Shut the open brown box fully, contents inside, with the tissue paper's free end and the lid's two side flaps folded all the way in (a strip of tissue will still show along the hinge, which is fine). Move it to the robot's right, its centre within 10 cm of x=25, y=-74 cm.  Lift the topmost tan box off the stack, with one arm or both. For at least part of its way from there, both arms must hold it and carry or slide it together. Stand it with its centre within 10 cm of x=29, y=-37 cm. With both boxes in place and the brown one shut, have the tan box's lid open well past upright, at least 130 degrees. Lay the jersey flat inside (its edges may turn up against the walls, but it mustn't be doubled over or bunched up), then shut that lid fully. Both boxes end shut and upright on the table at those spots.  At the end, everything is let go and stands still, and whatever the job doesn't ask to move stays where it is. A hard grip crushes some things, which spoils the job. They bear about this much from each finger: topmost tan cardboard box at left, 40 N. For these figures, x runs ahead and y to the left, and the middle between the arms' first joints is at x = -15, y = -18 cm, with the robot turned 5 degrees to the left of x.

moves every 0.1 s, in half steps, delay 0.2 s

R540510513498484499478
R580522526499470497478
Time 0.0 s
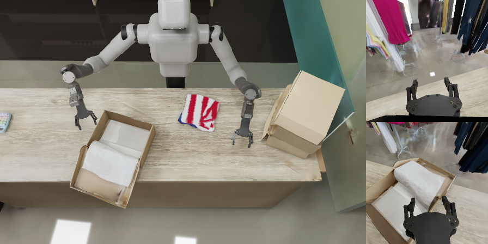C563 R379837415530556423407499463073e380844529 L573840390479527406403502523073e578858522

R597530531499464496486
R601530532499462496500e489492534
R599530532499462497500e483484534
R592538534500464500500
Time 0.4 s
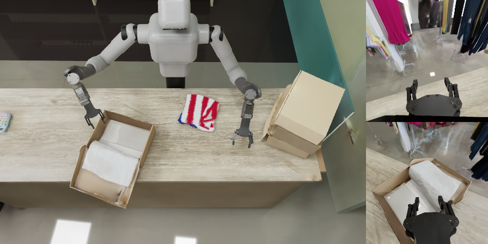C563 R398840420550552431419501442051e381845532 L573840390479527406403502523073e578858522

R597534533501464498500
R600530534499464497500e487486508
R600528534499462497500e479478506
R596536535501462498500
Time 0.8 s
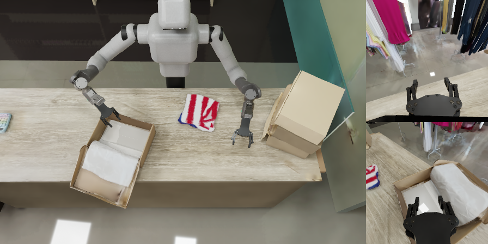C563 R417845426567550445437500423051e379843535 L573840390479527406403502523073e578858522

R597532533499462497500
R597528531499464497500e486482479
R578534531502470501500e478472484
R555546532504478508500
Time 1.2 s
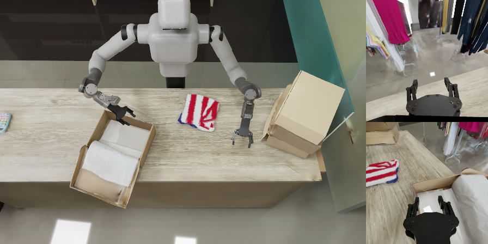C563 R437851433580548464459500409051e377841534 L573840390479527406403502523073e578858522

R532554531505488512500
R517558531505496516500e477470514
R506538521505500510500e477470512
R502516513
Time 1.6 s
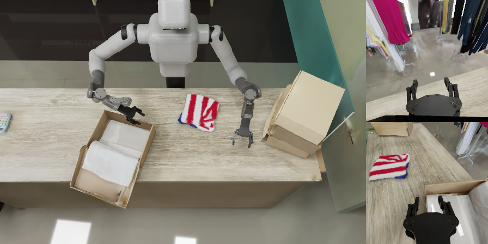C563 R445861438579555473468500405051e374837533 L573840390479527406403502523073e578858522

R503504505
R501502503
hold
hold
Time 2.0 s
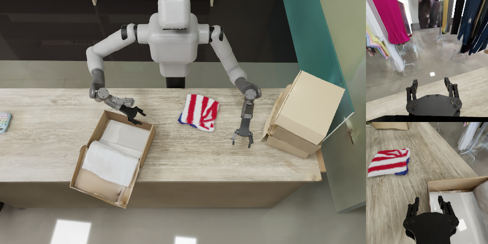C563 R445864440578557474468500405051e372834534 L573840390479527406403502523073e578858522

hold
R502506501
R502510501
R500514500500498500500
R500510500e486480498
R501508498e484476497
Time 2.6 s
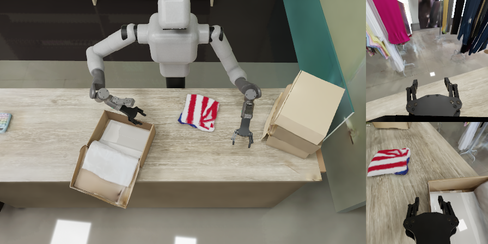C563 R445865440578557475469500405051e371834534 L573840390479527406403502523073e578858522

R496512499
R500514500
R500508500
R500508500
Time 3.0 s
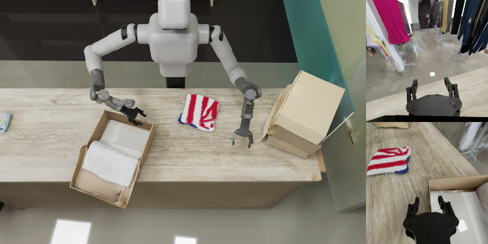C563 R445867440578557475469500405051e370832533 L573840390479527406403502523073e578858522

R500512500e494488500
R500516500e492488499
R498510499
R501508498
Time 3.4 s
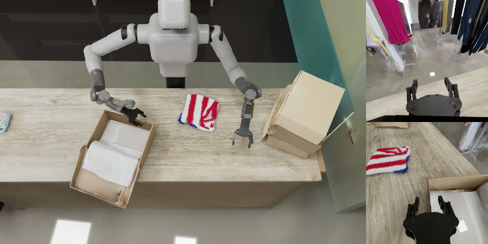C563 R445869440578557475469500405051e370831533 L573840390479527406403502523073e578858522

R501510498
R500514500
R500508500
R500508500
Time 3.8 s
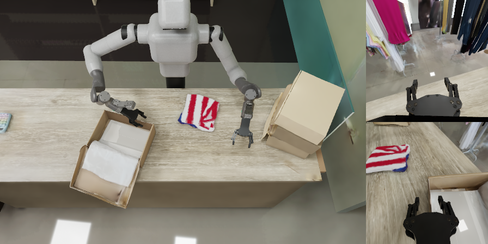C563 R445871440578557475469500405051e369831533 L573840390479527406403502523073e578858522

R500512500e496494499
R500514500e496494499
R498510499
R498508499
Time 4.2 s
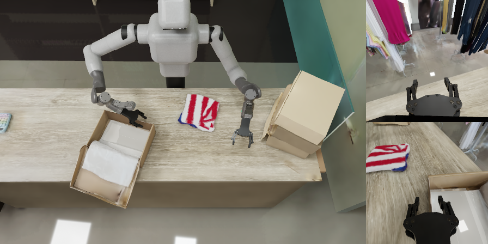C563 R445873440578557475469500405051e369831533 L573840390479527406403502523073e578858522

R498514499
R500500500
R500500500500500500500
hold
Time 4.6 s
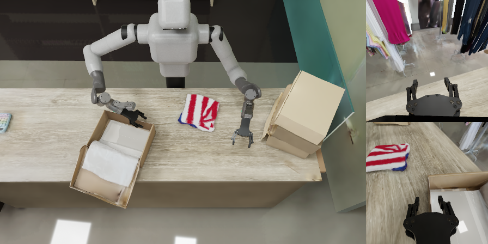C563 R445873440578557475469500405051e369830533 L573840390479527406403502523073e578858522

hold
hold
hold
R500502500500500500460
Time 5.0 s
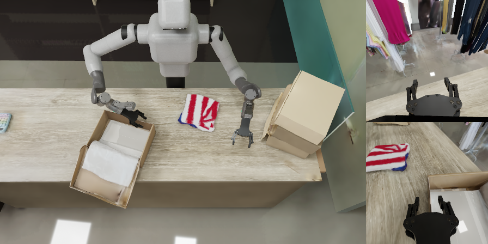C563 R445873440578557475470500405051e369830533 L573840390479527406403502523073e578858522

R500502500500500500460
R500502500500500500462
R500502500500500500481
R499500502500500500495
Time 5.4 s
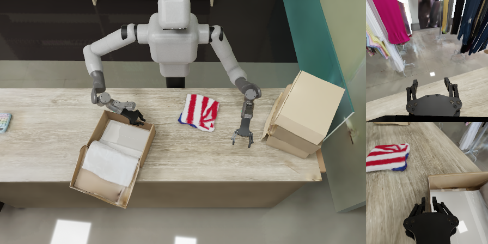C563 R445873440579556475470499405005e369830533 L573840390479527406403502523073e578858522

hold
hold
hold
R492496498500506500498
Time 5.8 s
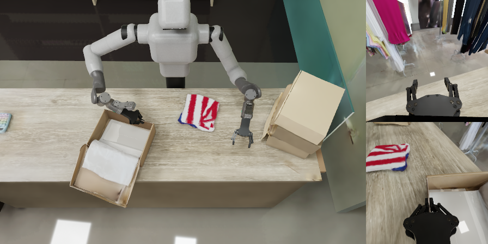C563 R445873440579556475470500405003e369830534 L573840390479527406403502523073e578858522

R487490496500510500498
R472490489500524500498
R463490484500536500498
R456492486499540502498
R456492486497540501498
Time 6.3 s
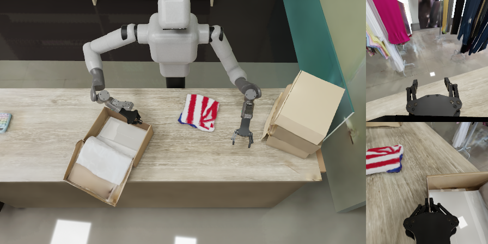C563 R440872438573557462454501411003e369829539 L573840390479527406403502523073e578858522

R452492485498540499498
R449492484499538497498
R442492479498540499498
R438492478498540499498
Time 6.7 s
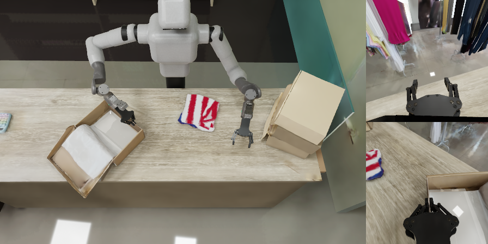C563 R430872435559557443430500428003e372831550 L573840390479527406403502523073e578858522

R437490480498540499498
R435490479498540499498
R431490480496540499498e545542523
R423490477496540499498e548544515
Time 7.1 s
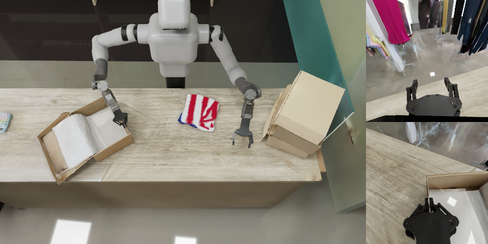C563 R416872431539558429412500452003e379837557 L573840390479527406403502523073e578858522

R419488478498542499498
R416488479497542501498
R416488479496540501498
R414488481496540499498
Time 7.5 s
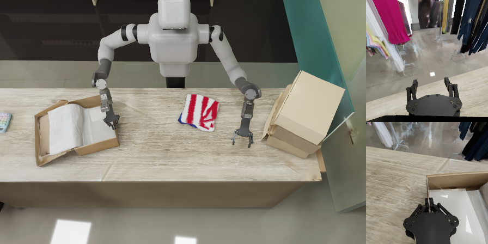C563 R400872427516558420402500480003e387845559 L573840390479527406403502523073e578858522

R411488484496540499498
R408488485496538499498
R405490488497538501498
R405488488497538501498
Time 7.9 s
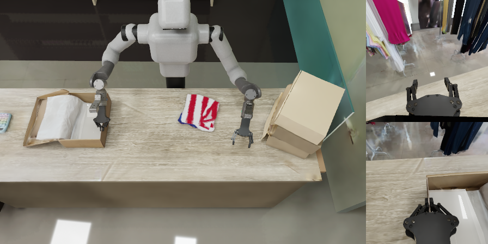C563 R382872425493558419400500508003e395852556 L573840390479527406403502523073e578858522

R427492491496530499498
R446494493496522499498
R459500495498516499498e499502489
R465502497497512501498e494498494
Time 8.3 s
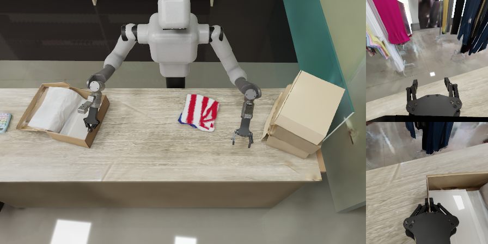C563 R367872424476557422404500529003e400856551 L573840390479527406403502523073e578858522

R482502498
R496502499
hold
hold
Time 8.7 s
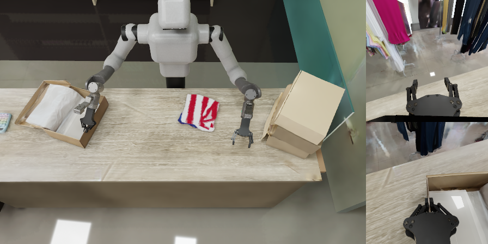C563 R362872424472556422406500534003e400857550 L573840390479527406403502523073e578858522

R498498499500500500540
R498496499500500500540
R493466489493504502540
R488438479484508505540
R473424474482512505528
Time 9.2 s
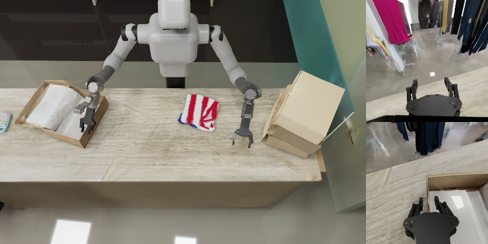C563 R362871423471556422406499535044e400857549 L573840390479527406403502523073e578858522

R459434478486516504515e494504467
R415454491499526502500e484500445
R381474504511534499500
R363474507513538498500
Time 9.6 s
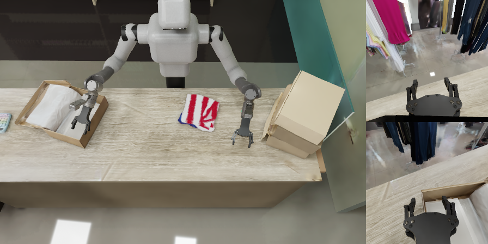C563 R352861420459550424411498546072e400858541 L573840390479527406403502523073e578858522

R365474503511538497500
R365476503511538497500
R366478505514538496500e458456407
R366476505514538496500e451442411
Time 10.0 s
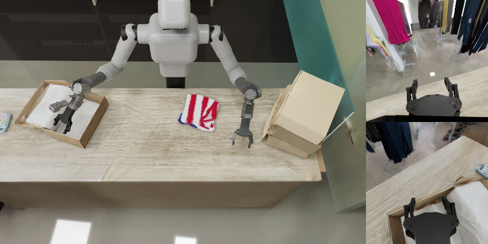C563 R324859423441558444427492568072e395854524 L573840390479527406403502523073e578858522

R366478505513536498500
R375484504514536496500
R379486505514538496500
R416506500508524496500
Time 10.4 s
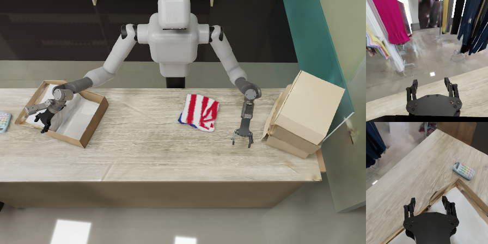C563 R297856426430565470449484584072e387843508 L573840390479527406403502523073e578858522

R449526501503512497500
R480550504
R497558503
R506550513
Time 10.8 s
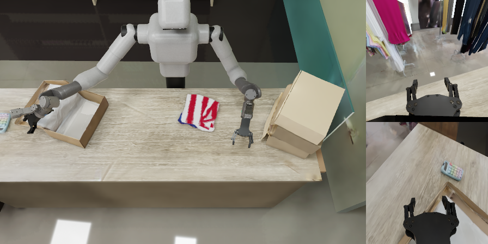C563 R284861427428567481459481589072e383834500 L573840390479527406403502523073e578858522

R510538522
R511512531e498526539
R513498538e499526544
R507486544
